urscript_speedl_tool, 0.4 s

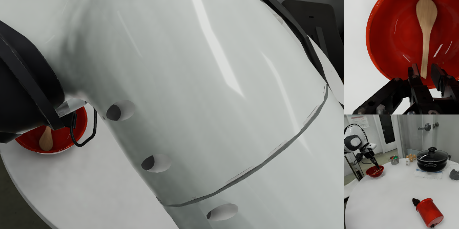R -136 792 557, 4 97 22, -99 1 11, 21. Camera 862, 12 81 57, 99 -15 0

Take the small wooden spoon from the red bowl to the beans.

speedl(in_tool([0.000, 0.000, 0.021, 0.00, 0.00, 0.00]), a=5)
rq_move(194)
